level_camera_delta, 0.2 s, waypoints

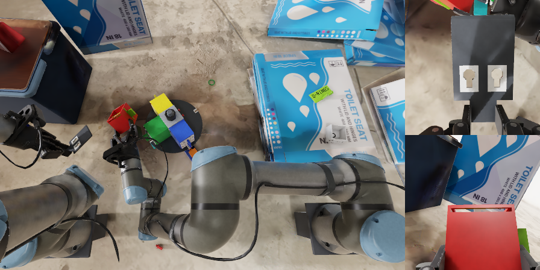R -317 783 316, -31 13 94, 85 -40 33, 73. L -473 698 184, 38 92 -7, 61 -31 -73, 29. Camera 945, 1 94 33, 100 -1 0

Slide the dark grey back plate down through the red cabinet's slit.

R500500500500500500459 L516494509489486497471
